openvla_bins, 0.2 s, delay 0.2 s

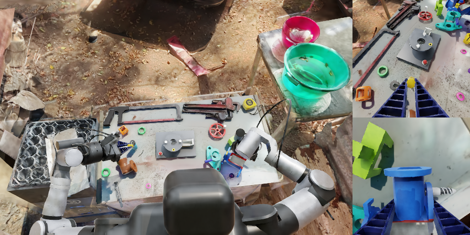R 338 192 1172, 17 27 95, 86 43 -27, 57. L -222 133 1075, 72 -10 68, 48 78 -39, 14. Camera 1204, -2 -44 -90

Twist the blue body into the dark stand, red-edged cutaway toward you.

136 120 127 149 140 111 109 128 128 128 128 128 128 0
